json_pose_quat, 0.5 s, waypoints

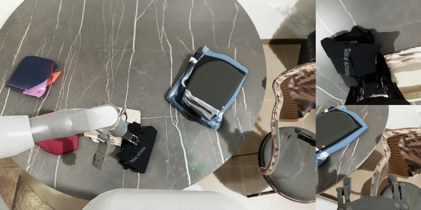R 356 -446 187, 75 29 -60, 35 -94 -1, 72. L 319 134 51, 1 -16 -99, 44 89 -14, 36. Camera 124 21 880, 38 2 -93, 5 -100 0
{"right": {"position": [0.356, -0.446, 0.187], "rotation": [0.085, -0.881, -0.156, -0.438], "gripper": 0.072}, "left": {"position": [0.319, 0.134, 0.051], "rotation": [0.020, 0.223, 0.972, -0.075], "gripper": 0.036}}

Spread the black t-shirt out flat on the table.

{"left": {"position": [0.319, 0.133, 0.050], "rotation": [0.018, 0.221, 0.972, -0.076], "gripper": 0.037}}
